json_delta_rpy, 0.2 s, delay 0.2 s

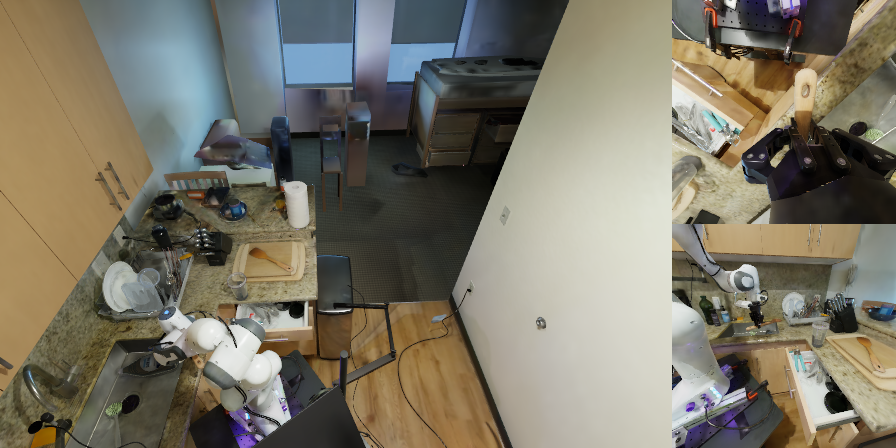R 349 146 112, 0 0 -100, -8 100 0, 27. Camera -611 77 1547, 58 -47 -67, -63 -78 0

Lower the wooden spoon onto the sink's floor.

{"arm": {"position": {"x": -4.1, "y": 57.3, "z": -4.3}, "rotation": {"roll": 0.3, "pitch": -0.4, "yaw": -0.6}, "grip": 0.00}}
